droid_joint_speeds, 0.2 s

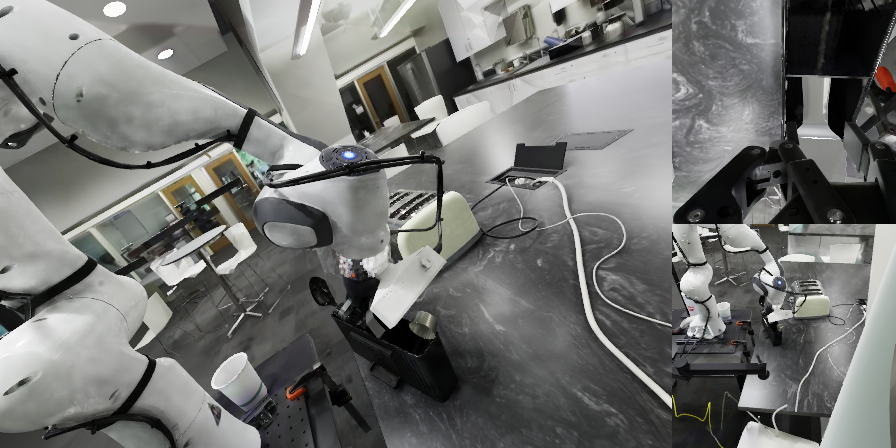R joints 1 2 -9 -151 36 132 -149, 356 36 132, -18 45 -87, -93 -37 0, 41. Camera 326 -429 473, 13 94 -30, 84 -27 -48

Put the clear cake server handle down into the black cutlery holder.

[-0.08, -0.33, -0.15, 0.12, -0.38, -0.41, 0.25, 0.45]
